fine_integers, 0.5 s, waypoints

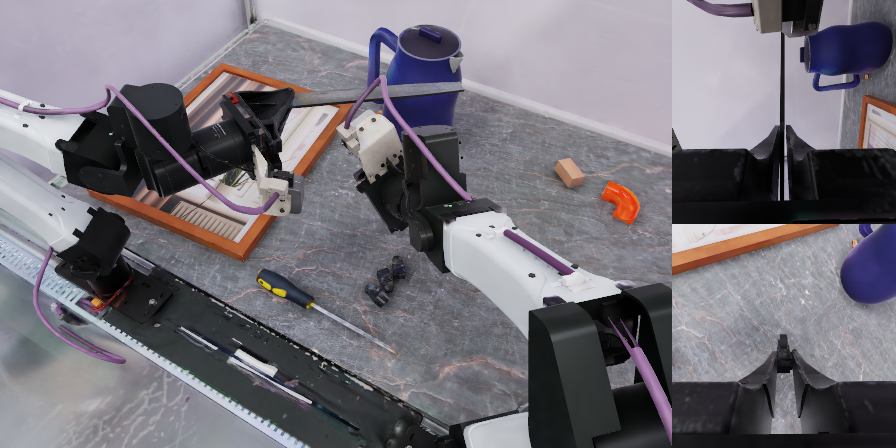R 271 -35 135, 49 68 -54, 87 -41 28, 16. L 227 90 297, 89 -45 -4, -2 6 -100, 5. Camera -205 -227 716, 54 31 -78, 50 -87 0
27106,-3525,13480,-20202,-15179,-13279,1579,22677,9045,29731,-9293,16004,-14874,540

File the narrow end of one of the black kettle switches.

30030,-3728,19513,-18700,-10936,-17287,0,22359,7894,30224,-9510,15359,-15412,0
